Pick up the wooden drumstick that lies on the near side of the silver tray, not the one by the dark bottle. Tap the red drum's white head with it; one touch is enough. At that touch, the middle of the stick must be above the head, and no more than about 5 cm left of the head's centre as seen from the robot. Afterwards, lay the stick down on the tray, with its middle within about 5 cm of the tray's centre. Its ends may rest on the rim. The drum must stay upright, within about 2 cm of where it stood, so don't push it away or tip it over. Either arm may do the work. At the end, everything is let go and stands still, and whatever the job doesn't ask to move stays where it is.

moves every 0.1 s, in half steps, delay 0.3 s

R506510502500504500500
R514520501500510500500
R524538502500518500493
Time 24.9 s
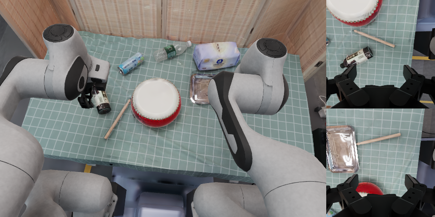C565 R563689340499600503492503400085e555607220 L439689348499600502491502400085e430608228

R530546504500524500493
R532554506500534500490
R535556508500542500494
R534560506498546500491
R530560506498548500494
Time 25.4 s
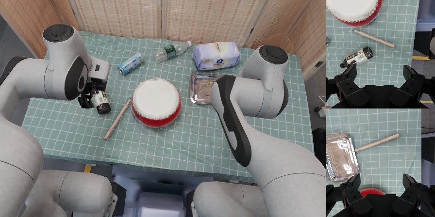C565 R569698340499600503473502404076e553606224 L439689348499600502491502400085e430608228

R529562506498552500491
R527562506500554498494
R526564504500552498491
R522564504500552500494
R520564505500552500493
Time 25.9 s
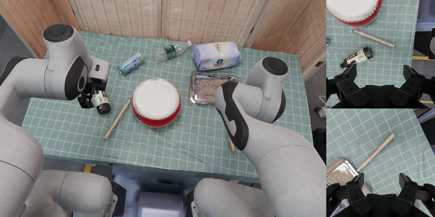C565 R577714341500600501432501427061e551602235 L439689348499600502491502400085e430608228

R519566507498550500500
R514566505498546500500
R512568505500542500500
R510560503500534500500
R504554502500526500500
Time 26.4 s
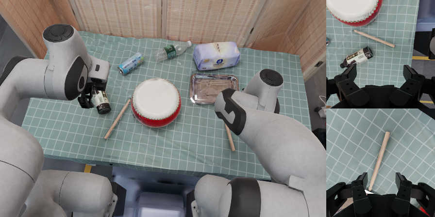C565 R582731341500600500406499465052e552599250 L439689348499600502491502400085e430608228

R502538504500516500500
R500528504500510498500
R500514502
R502504502
hold
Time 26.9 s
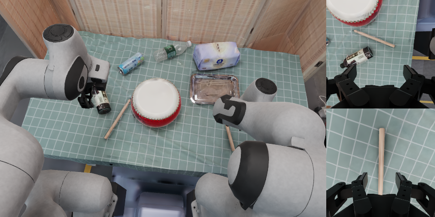C565 R583743342500600499401499486052e557599263 L439689348499600502491502400085e430608228

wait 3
R500516500
R500532500
R500556502
R502566504
R502566504
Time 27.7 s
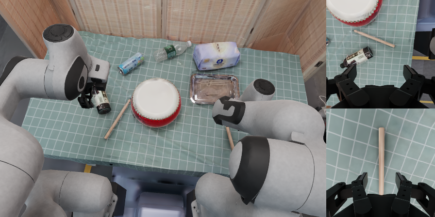C565 R583746342500600499401500486052e559600268 L439689348499600502491502400085e430608228

R500562504
R500548502
R502538502
R502522502
R500514502
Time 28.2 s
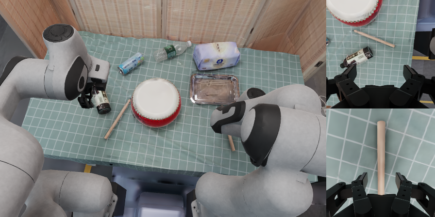C565 R583761342500600499401500486052e567604283 L439689348499600502491502400085e430608228

R500506502502502500460
R500502502502502500460
R500502500500500500460
R500502498500500500461
R500502498500500500471
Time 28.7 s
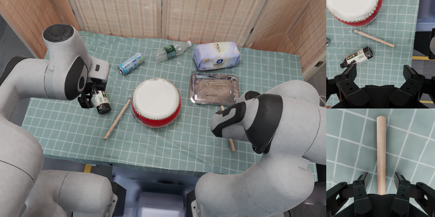C565 R584764342500600500401500487039e570606288 L439689348499600502491502400085e430608228

R500502500500500500481
R500502500500500500485
R500502500500500500485
R499500492500500500485
R499500484
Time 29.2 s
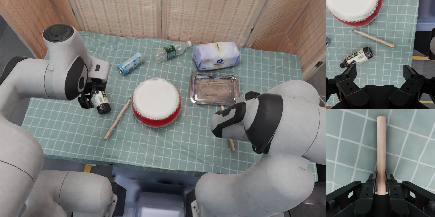C565 R584764342500600500401500487015e570606287 L439689348499600502491502400085e430608228

R498498476
R498496472
R498478478
R497460488
R487432493
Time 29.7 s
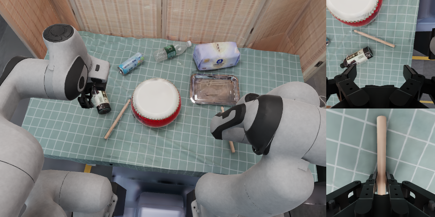C565 R583764339500600500401500487015e568605284 L439689348499600502491502400085e430608228

R477416492
R454400495498496500490
R436392501496494500490
R413398512494486498490
R407408519492478497490
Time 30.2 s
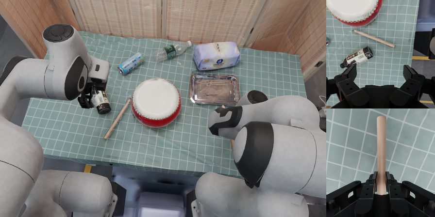C565 R579748337501600500401501486015e558600267 L439689348499600502491502400085e430608228

R400424527490472495490
R398432531488470495490
R392442536485468493490
R390450538485466493490
R387462542485466493490
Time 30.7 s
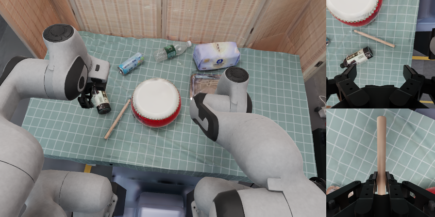C565 R555726343505600494407502465015e548600248 L439689348499600502491502400085e430608228

R389468544487466493490
R387478546487468493490
R385484548487472493490
R403496541490480495490
R419502538494484496490
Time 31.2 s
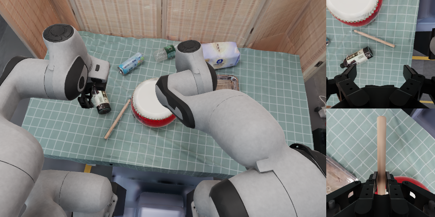C565 R525717353514598486423502436015e548600260 L439689348499600502491502400085e430608228

R448504524496490496490
R461504517498494496490
R484500507
R496496502
R502494498
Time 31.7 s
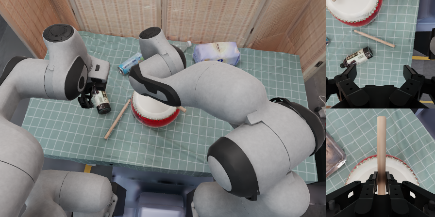C565 R506718361519597482432500426015e548602278 L439689348499600502491502400085e430608228

R502494498
R502494498
R502494498
R502496498
hold
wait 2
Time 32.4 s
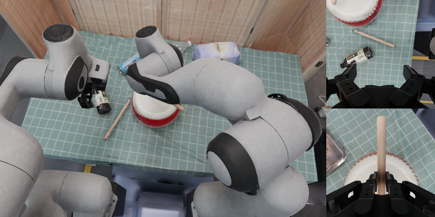C565 R505718362519597482433500426015e548603281 L439689348499600502491502400085e430608228

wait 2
R500516500
R500532500
R498542502
R498540504
R498522504
R500514502
R500508502
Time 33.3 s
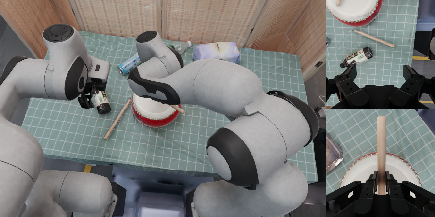C565 R505725361519596482433500426015e548604283 L439689348499600502491502400085e430608228

R500508502
R498490502
R498472502
R498456500
R500454498
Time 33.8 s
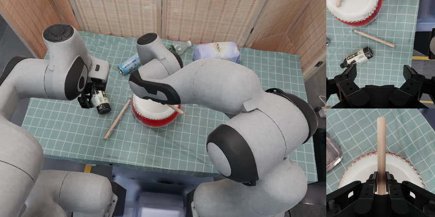C565 R505726361519597482433500426015e548604283 L439689348499600502491502400085e430608228

R500476498
R500494500
R498504502
hold
hold
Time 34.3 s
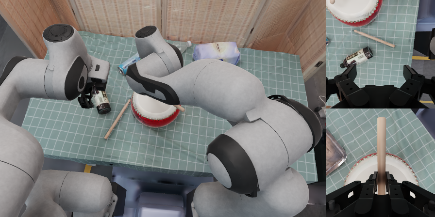C565 R505718361520597483433500426015e548603280 L439689348499600502491502400085e430608228

hold
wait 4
R515488507500498502490
R527474514500494502490
R554468526502490504490
R566472531502486506490
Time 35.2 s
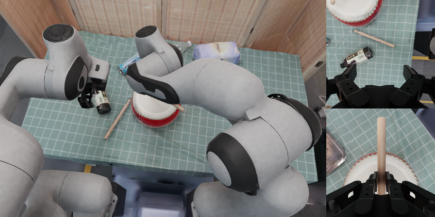C565 R506718362519597483433500426015e548603280 L439689348499600502491502400085e430608228

R587490542503478510490
R598502551503474512490
R604518555505470514490
R600526553507466514490
R594540551507466514490
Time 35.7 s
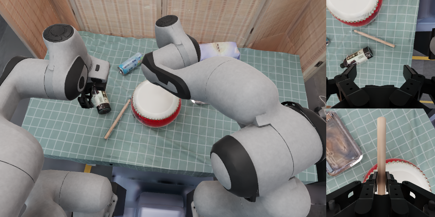C565 R525713373516598488446498416015e551602278 L439689348499600502491502400085e430608228

R592546550505466514490
R590558550505466514490
R586564550505468514490
R575576545505472514490
R569582541505476512490
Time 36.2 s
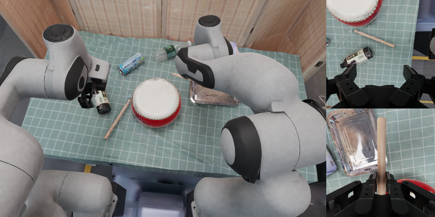C565 R550723386506600496476498403015e558604285 L439689348499600502491502400085e430608228

R557592534503482508490
R548598531502488506490
R530590524
R523580516
R511558507
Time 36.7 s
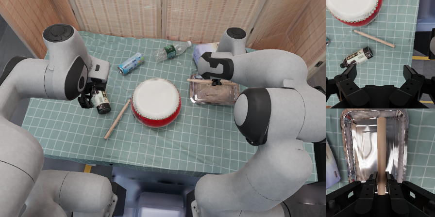C565 R567746395498600499495499400015e568613300 L439689348499600502491502400085e430608228

R502546506
R500528502
R502514502
hold
hold
